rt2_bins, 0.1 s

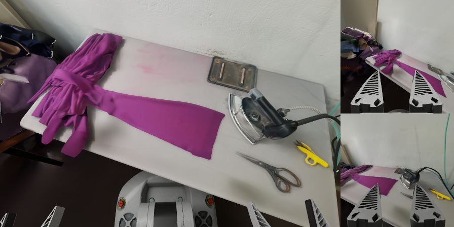R 219 -250 200, 94 1 -35, 1 -100 -2, 119. L 214 267 196, 94 1 -35, 12 -95 29, 119. Base. Camera 286 -10 552, 39 -2 -92, -2 -100 2

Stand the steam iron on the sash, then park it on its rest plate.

0 128 128 128 128 128 128 3 128 128 128 128 128 128 3 132 129 128
